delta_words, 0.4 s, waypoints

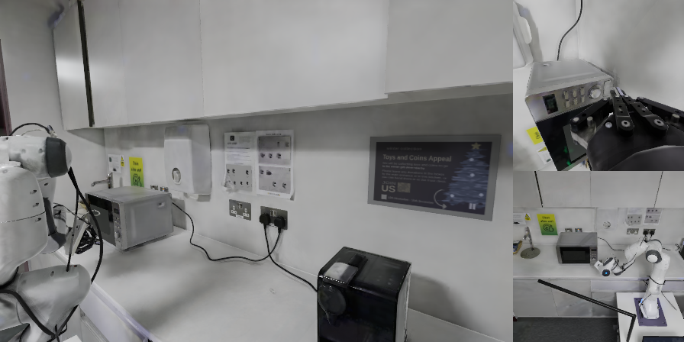R -712 455 1093, 41 49 77, -24 87 -43, 0. Camera 555, 0 13 99, 100 1 0

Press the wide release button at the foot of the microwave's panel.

R left 5 down 45 away 75 tipaway 3 cw 6 tipright 2 open 1
